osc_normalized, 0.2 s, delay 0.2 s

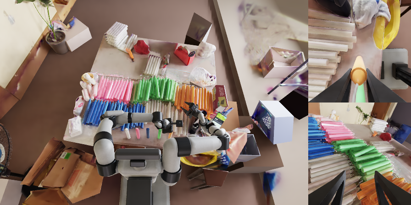R 446 -287 231, 67 72 -19, 74 -63 25, 46. L 278 -195 176, -2 -44 -90, -100 2 1, 22. Camera -158 -49 1376, 48 -2 -88, 0 -100 2

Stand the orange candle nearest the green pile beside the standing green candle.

[-0.001, 0.003, 0.000, 0.000, 0.000, 0.000, -0.04, 0.000, 0.000, 0.000, 0.000, 0.000, 0.000, 0.74]
